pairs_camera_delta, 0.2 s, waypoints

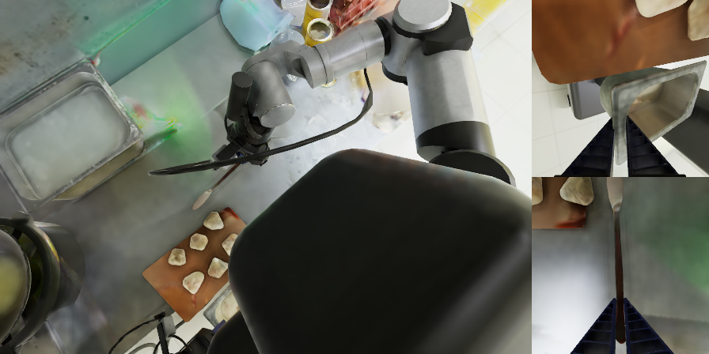R -67 -46 750, -28 45 85, -70 -70 14, 12. L -119 389 728, 39 -21 90, 58 -70 -41, 15. Camera 784, 0 -21 -98

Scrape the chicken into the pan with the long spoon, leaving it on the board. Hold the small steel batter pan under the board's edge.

R: position x=+0 y=+0 z=+0 rotation rx=+0.0 ry=+0.0 rz=+0.1 grip=-12 | L: position x=+1 y=+0 z=+0 rotation rx=+0.0 ry=+0.1 rz=-0.1 grip=-15
